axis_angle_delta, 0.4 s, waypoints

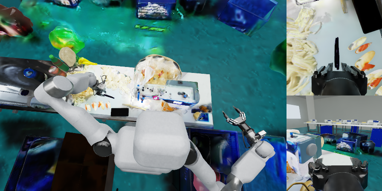R 295 -570 215, 84 47 -26, 49 -87 1, 88. L 380 380 15, -3 -12 -99, -97 24 0, 26. Camera 22 18 1155, 32 2 -95, 9 -100 1

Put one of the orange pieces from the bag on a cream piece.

right gripper: 8.8
left position: -0.5 -0.9 2.8; rotation: -0.95 0.11 0.31 1.8; gripper: 2.7
